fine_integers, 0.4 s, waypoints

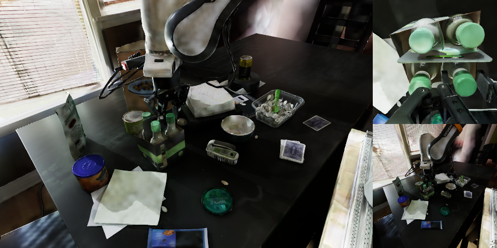R 572 108 156, 2 1 -100, -24 -97 -2, 41. Camera 191 501 540, 50 -62 -60, -80 -60 -5
57171,10824,15568,-31041,3850,-290,4079

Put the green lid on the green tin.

55582,11300,22752,-29485,10273,519,5179
